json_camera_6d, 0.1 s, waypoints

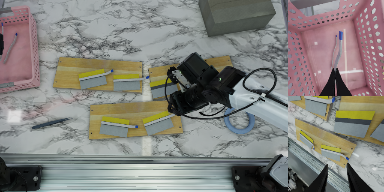R 99 34 787, -41 31 86, 84 -23 49, 41. L -486 -164 856, 0 -5 100, 100 2 0, 4. Camera 849, 1 -30 -95
{"right": {"position": [0.099, 0.034, 0.787], "rotation": [-0.345, -0.924, 0.166, 0.844, -0.227, 0.486], "gripper": 0.041}, "left": {"position": [-0.486, -0.164, 0.856], "rotation": [0.023, -0.998, -0.054, 1.000, 0.023, -0.004], "gripper": 0.004}}

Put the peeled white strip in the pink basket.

{"right": {"position": [0.102, 0.037, 0.794], "rotation": [-0.339, -0.925, 0.170, 0.849, -0.223, 0.479], "gripper": 0.042}, "left": {"position": [-0.485, -0.134, 0.889], "rotation": [0.029, -1.000, 0.012, 1.000, 0.029, -0.001], "gripper": 0.000}}
